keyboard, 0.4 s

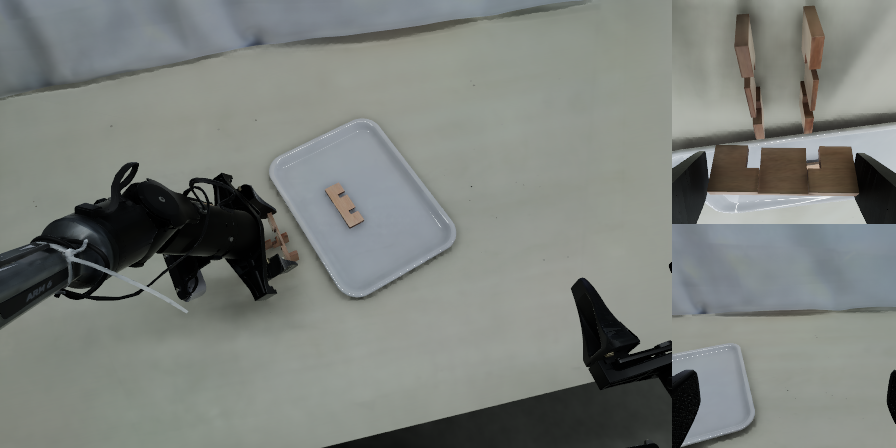R 282 430 142, -24 18 95, 97 5 24, 99. L -82 588 255, 47 83 29, -39 -9 91, 74. Camera 653, 0 90 43, 100 0 0

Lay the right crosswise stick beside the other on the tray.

L> d11 r17 w10 i20 e24 j20 x11
